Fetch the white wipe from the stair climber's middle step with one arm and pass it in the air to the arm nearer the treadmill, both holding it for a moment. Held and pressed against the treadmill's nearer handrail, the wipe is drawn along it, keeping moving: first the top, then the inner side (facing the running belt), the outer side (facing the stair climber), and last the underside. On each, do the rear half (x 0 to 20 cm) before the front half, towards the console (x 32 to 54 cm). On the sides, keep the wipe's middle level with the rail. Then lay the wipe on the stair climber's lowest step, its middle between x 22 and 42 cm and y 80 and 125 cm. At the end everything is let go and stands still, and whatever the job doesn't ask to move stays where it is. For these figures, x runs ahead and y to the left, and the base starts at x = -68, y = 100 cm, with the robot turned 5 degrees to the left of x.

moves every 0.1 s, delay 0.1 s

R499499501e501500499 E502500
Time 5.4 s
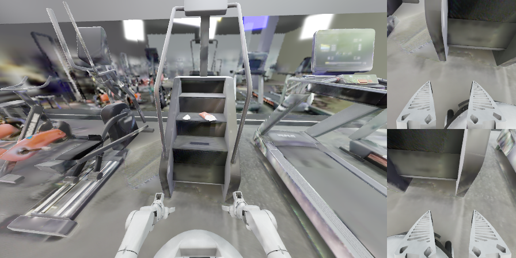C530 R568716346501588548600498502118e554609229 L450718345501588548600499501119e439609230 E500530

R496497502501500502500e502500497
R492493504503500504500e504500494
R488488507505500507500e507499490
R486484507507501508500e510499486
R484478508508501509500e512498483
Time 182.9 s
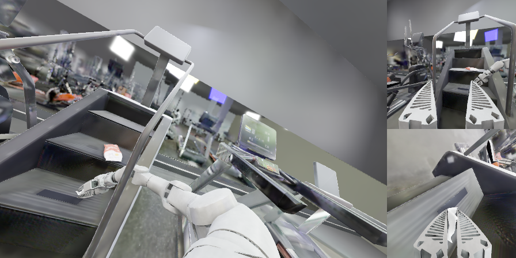C506 R401669396441581505426444537025e522582344 L388606259457501590590500543109e501589145 E441520

R516502515500505488490e488488506
R506499508500503495490e494495503
R500498503
hold
hold
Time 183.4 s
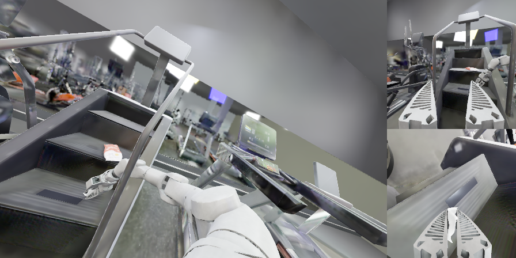C506 R408671401455589507421456542025e517577346 L388606259457501590590500543109e501589145 E441520

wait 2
R499501500
R499502500
R500503500
R501504500
R500504500
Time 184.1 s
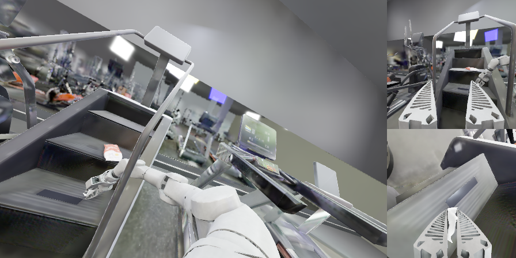C506 R407671401455589507421456543025e516577346 L388606259457501590590500543110e501589145 E441520

R500504500
R500504500
R500504501
R501504501
R500503501
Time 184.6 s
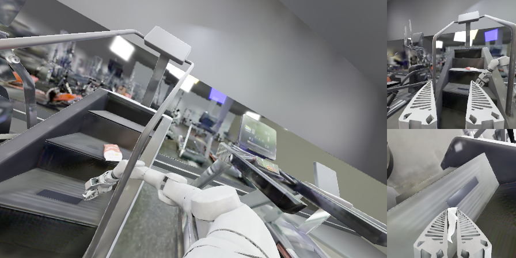C506 R407672400455589507421456543025e516578345 L388606259457501590590500543110e501589145 E441520

R500503501
R501504501
R501503502
R501504502
R500504501
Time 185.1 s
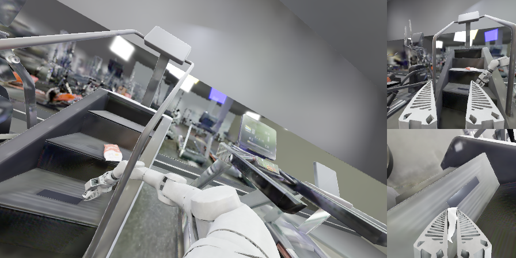C506 R407674400455589507421456543025e515578345 L388606259457501590590500543110e501589145 E441520

R500503501
R500503502
R501504502
R501504502
R501504502
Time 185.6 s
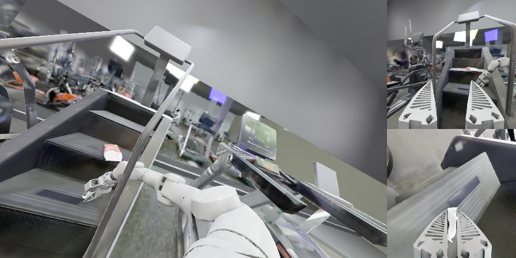C506 R407675400455589507421456543025e514578344 L388606259457501590590500543110e501589145 E441520

R501504502
R500503502
R500503502
R500503501
R501504501
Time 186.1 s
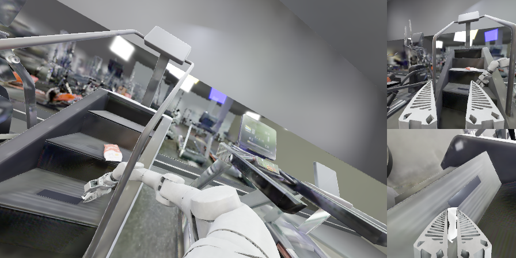C506 R407676400455589507421456543025e513578344 L388606259457501590590500543110e501589145 E441520

R501504502
R502505502
R500500500500500500490
R500500500
hold
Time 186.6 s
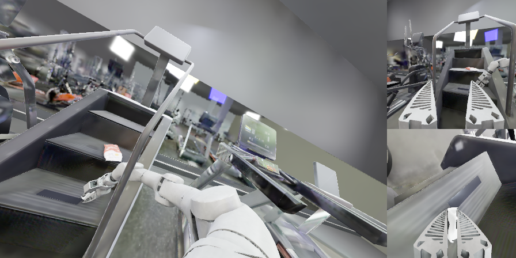C506 R407677400454589507421456543025e513578343 L388606259457501590590500543110e501589145 E441520

R501501501
hold
R501501501
hold
R501501501500500500535
R501501501500500500535
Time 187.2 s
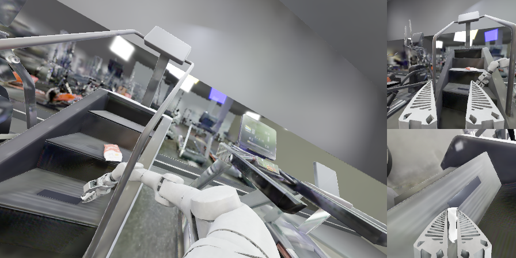C506 R407677400454589507421456543026e513578343 L388606259457501590590500543110e501589145 E441520

R501500501500500500530
R501501499500500500508
R501502499
R501502499
R501501499
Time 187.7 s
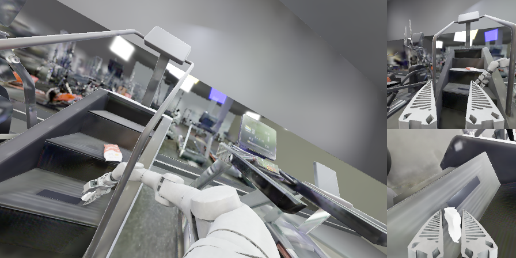C506 R406676400454588507422455543057e513578344 L388606259457501590590500543110e501589145 E441520

R501501500
R504494500
R506486500
R509474500
R510466498
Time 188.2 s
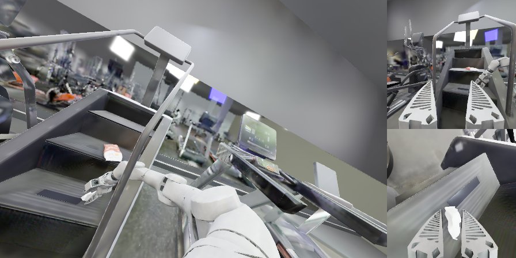C506 R408672400454589507421456543057e517578345 L388606259457501590590500543110e501589145 E441520

R512462498
R512462497
R508478499
R503493500
hold
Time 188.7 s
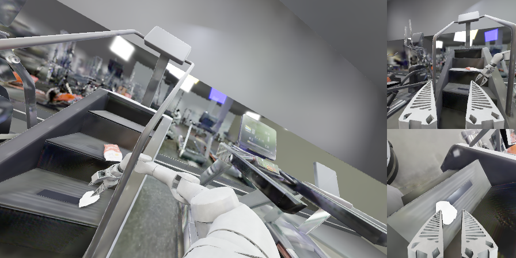C506 R412658399454589507421456543057e528574351 L388606259457501590590500543110e501589145 E441520

R499498499
hold
hold
hold
hold
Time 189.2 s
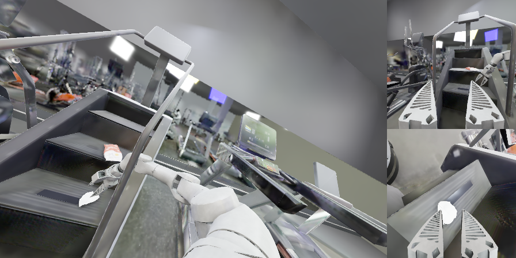C506 R413658398454589507421456543057e528574351 L388606259457501590590500543110e501589145 E441520

hold
hold
hold
hold
hold
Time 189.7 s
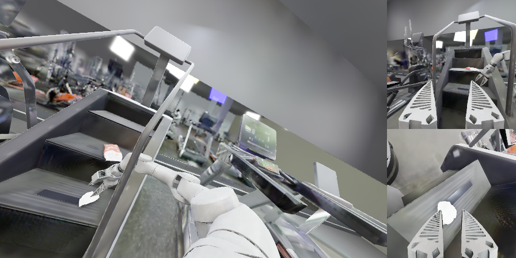C506 R412658398454589507421456543057e528574351 L388606259457501590590500543110e501589145 E441520

hold
hold
hold
hold
hold
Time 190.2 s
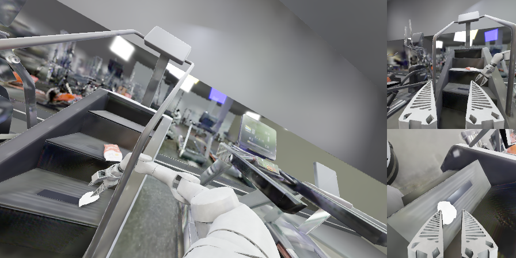C506 R412658398454589507421456543057e528574351 L388606259457501590590500543110e501589145 E441520

done
